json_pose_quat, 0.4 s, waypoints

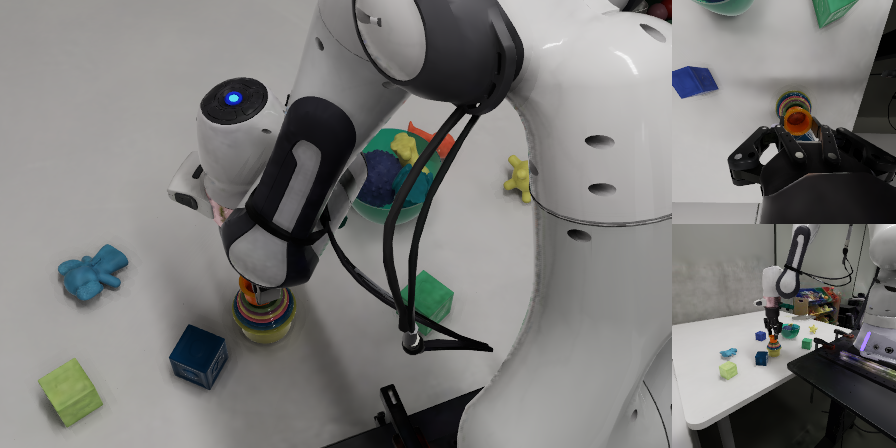R 438 164 113, 0 0 -100, -100 0 0, 50. Camera -180 300 1135, 53 -21 -82, -37 -93 0
{"arm": {"position": [0.438, 0.164, 0.113], "rotation": [0.001, 0.706, -0.708, 0.000], "gripper": 0.050}}

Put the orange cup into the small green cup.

{"arm": {"position": [0.438, 0.163, 0.107], "rotation": [0.002, 0.706, -0.708, 0.001], "gripper": 0.010}}
